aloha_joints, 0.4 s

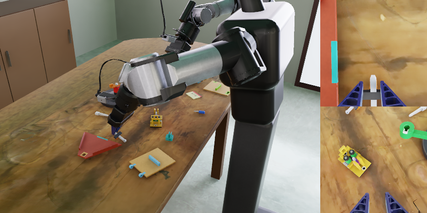R joints -63 -76 57 -123 -96 41 -99, 359 -45 172, 20 71 -68, 92 -37 -11, 20. L joints -60 79 -72 -116 51 57 21, 415 275 39, 44 0 -90, 0 -100 -1, 22. Camera -241 1130 788, 40 -76 -51, -88 -47 0
[-1.045, 1.371, -1.260, -2.031, 0.897, 0.993, 0.374, 0.21, -1.106, -1.325, 0.991, -2.145, -1.670, 0.723, -1.728, 0.20]

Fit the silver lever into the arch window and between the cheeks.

[-1.045, 1.371, -1.260, -2.027, 0.906, 0.988, 0.379, 0.00, -1.106, -1.325, 0.991, -2.145, -1.670, 0.723, -1.728, 0.20]
